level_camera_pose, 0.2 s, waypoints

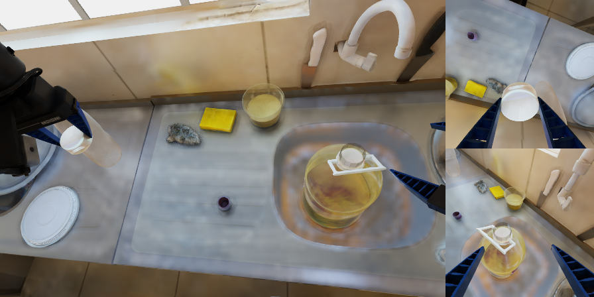R 229 447 207, -51 56 66, 73 -12 67, 101. L -367 366 263, 0 100 0, -97 0 -24, 52. Camera 706, -19 86 48, 98 21 0
R557612302449556566573488567101 L408592316500600500403500476052

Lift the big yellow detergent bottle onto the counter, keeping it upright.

R551613302448558563573493568101 L408592316500600500403500476011
